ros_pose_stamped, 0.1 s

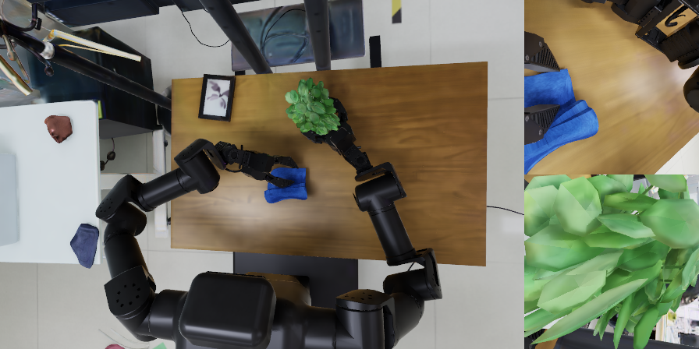R 522 -108 39, 69 64 -34, 68 -74 0, 91. L 312 -48 45, -17 -63 -75, -97 26 0, 41. Camera 310 -182 1126, 0 21 -98, 1 -98 -21
right_pose: {position: {x: 0.5216, y: -0.1081, z: 0.0388}, orientation: {x: -0.762, y: -0.298, z: -0.536, w: 0.208}}
right_gripper: {position: 0.0906}
left_pose: {position: {x: 0.3119, y: -0.0483, z: 0.0447}, orientation: {x: 0.571, y: -0.742, z: 0.213, w: 0.279}}
left_gripper: {position: 0.0410}

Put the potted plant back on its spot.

right_pose: {position: {x: 0.4853, y: -0.1536, z: 0.0340}, orientation: {x: -0.779, y: -0.257, z: -0.543, w: 0.180}}
right_gripper: {position: 0.0494}
left_pose: {position: {x: 0.2895, y: -0.0533, z: 0.0480}, orientation: {x: 0.564, y: -0.739, z: 0.222, w: 0.294}}
left_gripper: {position: 0.0403}
